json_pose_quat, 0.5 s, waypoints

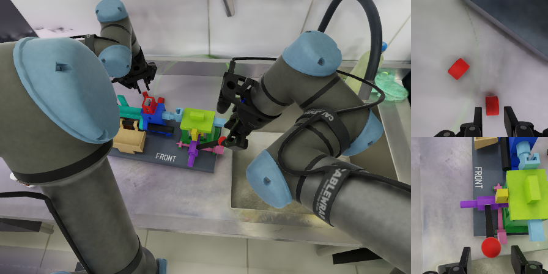R 390 5 452, 4 41 -91, 99 -11 0, 48. L 642 311 305, 0 -1 -100, -51 86 -1, 27. Camera 73 10 1020, 47 8 -88, 9 -100 -4
{"right": {"position": [0.390, 0.005, 0.452], "rotation": [0.144, -0.727, -0.652, -0.157], "gripper": 0.048}, "left": {"position": [0.642, 0.311, 0.305], "rotation": [0.000, 0.263, -0.965, 0.003], "gripper": 0.027}}

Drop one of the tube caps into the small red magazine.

{"left": {"position": [0.646, 0.314, 0.276], "rotation": [0.003, 0.278, -0.961, -0.002], "gripper": 0.032}}
